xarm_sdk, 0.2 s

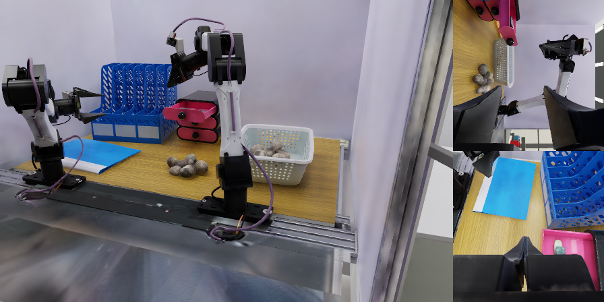R 346 51 279, -7 92 -39, 100 8 3, 0. L 220 264 212, 77 -63 0, 1 2 100, 64. Camera -763 -522 493, 89 28 -36, 31 -95 0
right.set_servo_cartesian([346.0, 50.9, 279.3, 175.5, -66.9, 98.9])
right.set_gripper_position(0)
left.set_servo_cartesian([219.8, 263.8, 211.6, 89.8, 1.0, 50.8])
left.set_gripper_position(645)

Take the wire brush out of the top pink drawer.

right.set_servo_cartesian([350.8, 48.7, 268.3, 178.6, -66.2, 96.1])
left.set_servo_cartesian([219.8, 263.8, 211.4, 89.8, 0.9, 50.8])
left.set_gripper_position(643)
